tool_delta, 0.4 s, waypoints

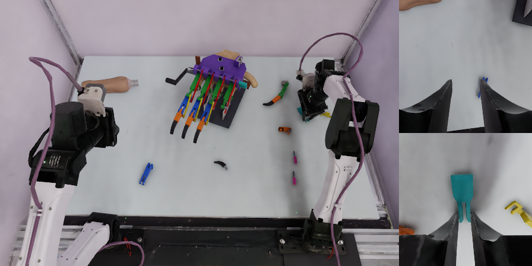R 397 942 625, -6 96 26, 97 0 23, 15. L -258 682 422, 12 54 83, 99 -2 -13, 36. Camera 958, -1 86 51, 100 1 0

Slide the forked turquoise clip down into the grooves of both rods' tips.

R506499479500500499485 L500500500500500500499
